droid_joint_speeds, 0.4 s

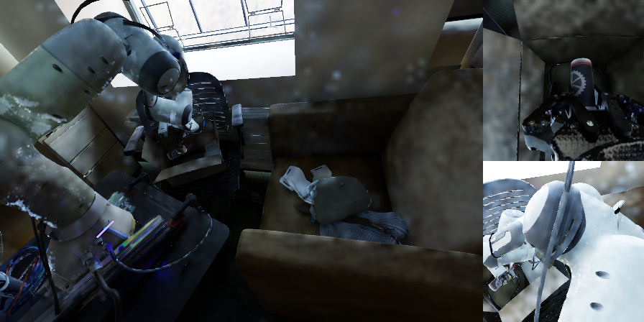R joints -15 74 35 -100 -31 146 72, 457 283 101, -35 28 -89, 67 74 -3, 38. Camera 24 -560 797, 51 50 -70, 52 -83 -21

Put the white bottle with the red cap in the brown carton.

[0.11, 0.28, -0.08, 0.31, 0.03, 0.01, -0.12, 1.00]
